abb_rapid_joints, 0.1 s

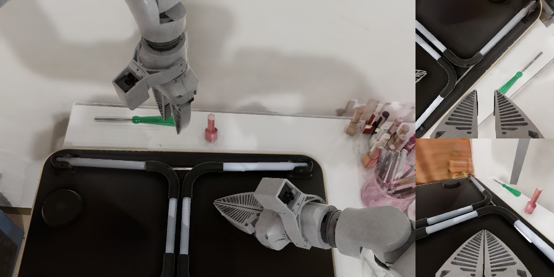R joints -81 -52 -25 -133 24 -37 23, 374 21 25, 35 72 -61, 90 -44 0, 0. L joints -38 20 128 -75 64 -64 1, 523 125 89, 1 -1 -100, 70 71 0, 35. Camera 38 26 856, 50 3 -86, 6 -100 0
T_ROB_R: MoveAbsJ [-81.1,-51.8,-25.1,-132.6,24.3,-37.2,22.7], vmax, fine, tool0;
T_ROB_R: g_MoveTo 0.0;
T_ROB_L: MoveAbsJ [-37.6,19.6,128.1,-75.1,64.4,-64.5,1.0], vmax, fine, tool0;
T_ROB_L: g_MoveTo 34.9;

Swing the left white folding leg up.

T_ROB_R: MoveAbsJ [-81.0,-51.7,-25.3,-132.5,24.3,-37.7,22.7], vmax, fine, tool0;
T_ROB_L: MoveAbsJ [-40.3,22.6,134.2,-78.5,25.7,-55.8,-30.2], vmax, fine, tool0;
T_ROB_L: g_MoveTo 37.2;
